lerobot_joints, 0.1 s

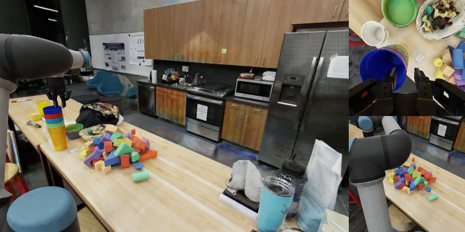R joints -136 -58 60 -94 -87 14, 420 608 277, -3 5 -100, 50 -87 -6, 30. Camera -145 -393 562, 84 42 -33, 46 -89 2
{"j1.pos": -136.2, "j2.pos": -57.5, "j3.pos": 60.4, "j4.pos": -93.8, "j5.pos": -86.8, "j6.pos": 14.0, "grip.pos": 36}

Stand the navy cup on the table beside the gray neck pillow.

{"j1.pos": -136.1, "j2.pos": -57.3, "j3.pos": 62.5, "j4.pos": -96.1, "j5.pos": -86.8, "j6.pos": 14.1, "grip.pos": 36}
